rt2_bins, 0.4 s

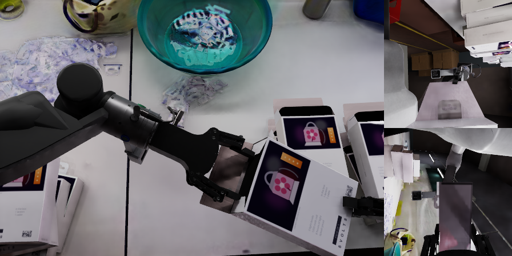R 207 -144 274, 15 95 28, -12 -27 96, 48. L 254 15 311, -41 -89 -21, 91 -42 1, 62. Camera 124 95 803, 38 -3 -92, -5 -100 1

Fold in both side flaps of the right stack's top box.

0 128 128 128 128 128 128 235 128 127 127 128 128 128 30
